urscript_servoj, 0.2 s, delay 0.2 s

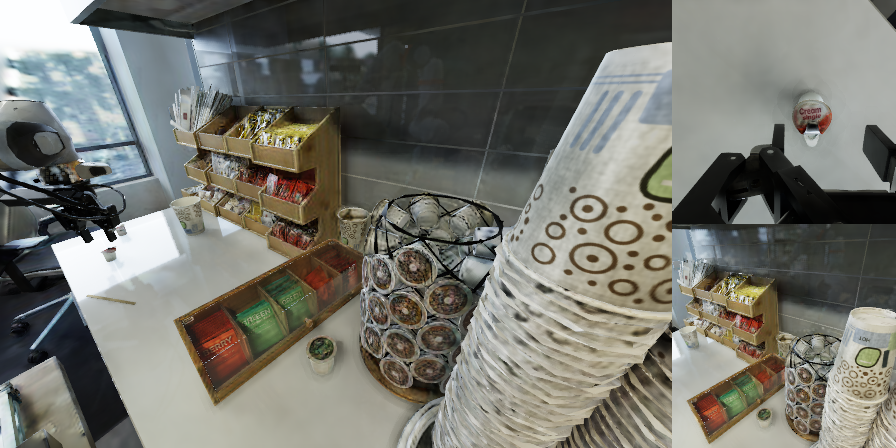R joints 32 3 18 -132 -3 136 12, 330 399 70, 0 -1 -100, -64 77 -1, 60. Camera 251 -486 414, 70 53 -47, 59 -81 -2
servoj([0.5595, 0.0526, 0.3227, -2.3028, -0.0524, 2.3712, 0.2098])
rq_move(81)

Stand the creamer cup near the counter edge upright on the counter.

servoj([0.5571, 0.0909, 0.3184, -2.3062, -0.0733, 2.4084, 0.2199])
rq_move(82)
